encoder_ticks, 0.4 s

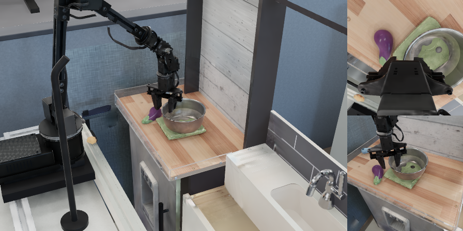R joints 13 10 30 3 48 -32, 281 65 57, 2 0 -100, 67 -74 1, 30. Camera -107 -870 658, 34 78 -53, 92 -40 1
2191,2163,2393,2082,2592,1686,30

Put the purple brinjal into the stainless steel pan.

2224,2139,2339,2072,2692,1716,30
